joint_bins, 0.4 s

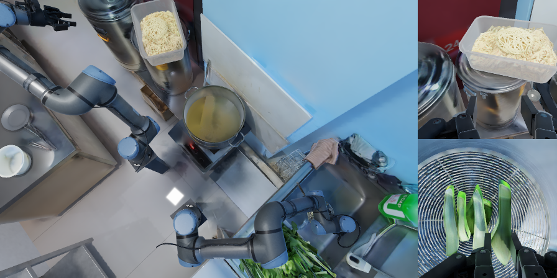R joints -121 -151 -60 -58 90 43, 621 -786 58, 0 -1 -100, -97 -26 0, 22. L joints 14 -109 -51 -138 41 124, 199 826 656, 81 -11 -58, -14 -99 0, 50. Camera 182 -223 1510, 16 19 -97, 77 -64 0

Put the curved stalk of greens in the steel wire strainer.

128 128 128 128 128 128 61 128 128 128 128 128 128 145
